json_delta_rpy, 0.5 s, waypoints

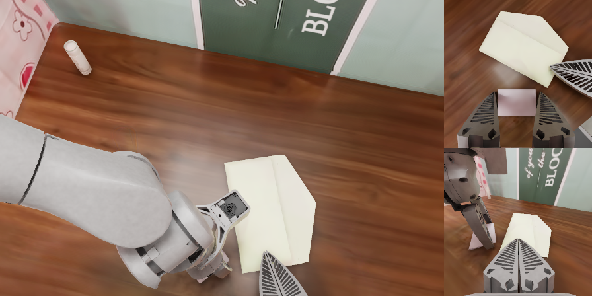R 349 -82 25, 77 40 -50, 46 -89 0, 0. L 355 34 13, 8 -6 -99, -65 -76 -1, 112. Camera 296 -8 745, 32 7 -94, 21 -98 0

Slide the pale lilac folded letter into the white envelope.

{"right": {"position": {"x": 0.3, "y": 0.0, "z": 0.2}}, "left": {"position": {"x": 2.6, "y": 1.2, "z": 0.7}, "rotation": {"roll": 0.0, "pitch": -0.1, "yaw": 0.1}}}
